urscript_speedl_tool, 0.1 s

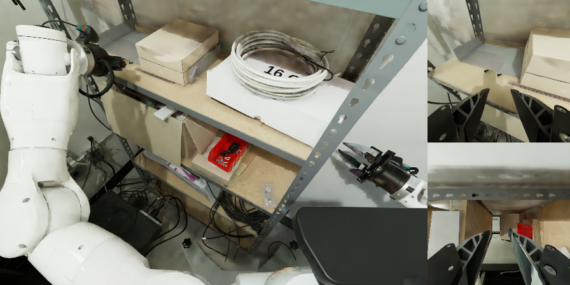R 406 529 377, -66 0 75, 0 100 0, 34. L -308 374 602, 14 58 81, 99 0 -17, 40. Camera 800, 0 79 61, 100 0 0

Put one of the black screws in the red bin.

speedl(in_tool([0.000, 0.000, 0.000, 0.00, 0.00, 0.00]), a=5) # right
rq_move(140) # right
speedl(in_tool([0.059, 0.017, 0.072, -0.03, 0.00, 0.02]), a=5) # left
rq_move(120) # left
